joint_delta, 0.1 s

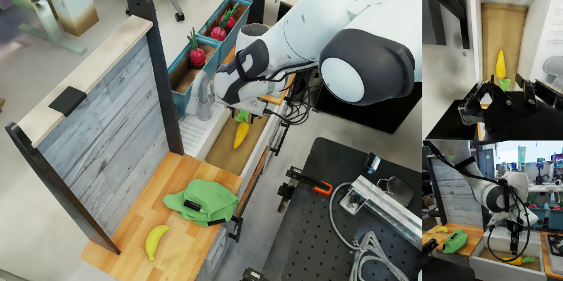R joints -19 68 -12 -83 22 150 41, 582 -333 13, 0 0 -100, 99 12 0, 58. Camera 338 324 857, 28 -51 -81, -87 -48 0

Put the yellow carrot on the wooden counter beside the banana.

R500504500502500503500501
